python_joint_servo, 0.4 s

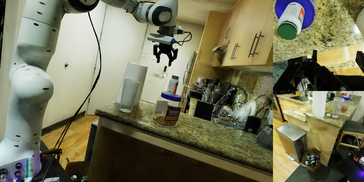R joints -6 4 2 -90 8 116 -17, 674 -21 328, 39 11 -91, -18 98 4, 71. Camera -200 -668 344, 72 67 -19, 69 -69 22
arm.servo_j([-0.103, 0.068, 0.027, -1.570, 0.141, 2.018, -0.304])
arm.gripper.move(0.071)

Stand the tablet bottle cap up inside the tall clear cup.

arm.servo_j([-0.135, 0.119, -0.013, -1.482, 0.078, 1.905, -0.241])
